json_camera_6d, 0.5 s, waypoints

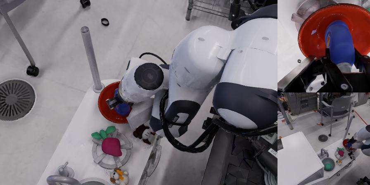R -56 19 1240, -24 17 96, -83 48 -29, 42. Camera 1212, 0 -47 -88
{"arm": {"position": [-0.056, 0.019, 1.240], "rotation": [0.509, 0.860, -0.026, -0.827, 0.481, -0.290], "gripper": 0.042}}

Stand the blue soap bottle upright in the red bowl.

{"arm": {"position": [-0.055, 0.021, 1.246], "rotation": [0.511, 0.859, -0.029, -0.829, 0.483, -0.282], "gripper": 0.002}}
